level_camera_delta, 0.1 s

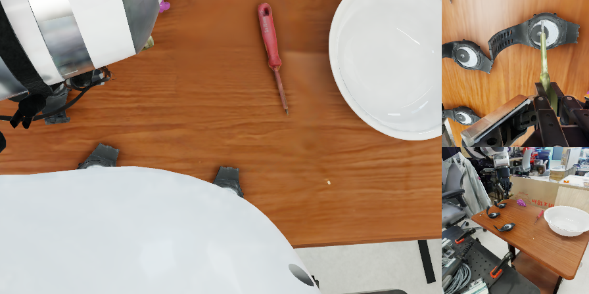R 44 638 172, 24 96 -16, -10 19 98, 12. Camera 719, 27 96 12, 96 -27 0

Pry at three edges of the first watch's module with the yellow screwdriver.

R501506501501500501488
